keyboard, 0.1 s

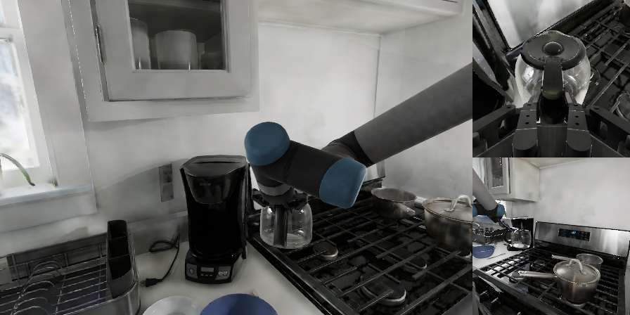R 108 271 615, 21 71 67, 95 0 -30, 27. Camera 497, -1 21 98, 100 4 0

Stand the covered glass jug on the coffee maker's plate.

> a16 s19 x27
